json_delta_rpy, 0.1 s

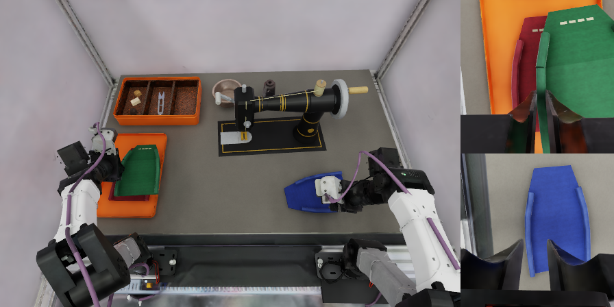R 161 -246 114, 15 59 -80, 98 1 19, 29. L 274 407 96, 73 -3 -68, -6 -100 -1, 11. Camera -100 10 858, 49 4 -87, 2 -100 -4

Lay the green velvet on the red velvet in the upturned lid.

{"right": {"grip": 0.30}, "left": {"position": {"x": 1.7, "y": 16.4, "z": -9.3}, "rotation": {"roll": 0.2, "pitch": -0.1, "yaw": 0.8}, "grip": 0.00}}
